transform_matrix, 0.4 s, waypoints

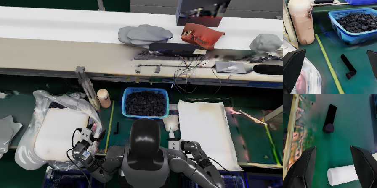R 116 -132 87, 20 68 -71, 95 5 31, 45. L 160 270 159, 89 -38 -26, -37 -92 7, 82. Camera -145 21 1074, 51 2 -86, 7 -100 2
right matrix: -0.247 0.948 0.201 0.116 0.735 0.048 0.677 -0.132 0.632 0.315 -0.709 0.087; gripper: 0.045
left matrix: 0.268 -0.375 0.887 0.160 -0.038 -0.925 -0.379 0.270 0.963 0.067 -0.262 0.159; gripper: 0.082

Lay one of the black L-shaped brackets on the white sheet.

right matrix: -0.274 0.942 0.195 0.122 0.662 0.038 0.749 -0.094 0.698 0.334 -0.634 0.075
left matrix: 0.267 -0.376 0.887 0.160 -0.039 -0.924 -0.380 0.270 0.963 0.067 -0.261 0.159
